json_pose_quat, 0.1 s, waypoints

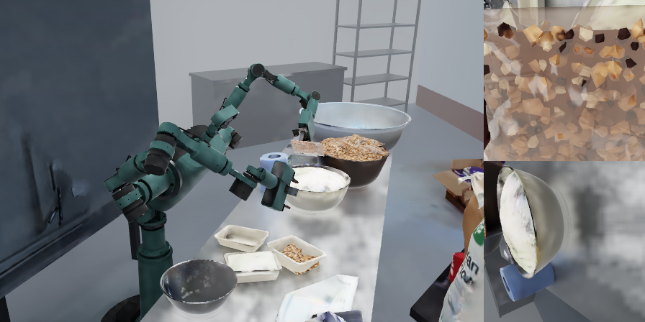R 686 -64 224, 20 80 -57, -11 -56 -82, 86. L 607 352 265, 0 -77 -64, 0 64 -77, 60. Base. Camera 1078 -1468 876, -36 87 -34, 92 38 0
{"right": {"position": [0.686, -0.064, 0.224], "rotation": [0.461, -0.880, 0.097, -0.060], "gripper": 0.086}, "left": {"position": [0.607, 0.352, 0.265], "rotation": [0.002, 0.000, 0.905, -0.424], "gripper": 0.060}, "base": [0.000, 0.000, 0.000]}

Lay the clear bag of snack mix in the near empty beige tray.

{"right": {"position": [0.685, -0.059, 0.228], "rotation": [0.489, -0.866, 0.086, -0.056]}, "left": {"position": [0.613, 0.329, 0.272], "rotation": [0.001, -0.002, 0.891, -0.454], "gripper": 0.019}, "base": [0.000, 0.000, 0.001]}
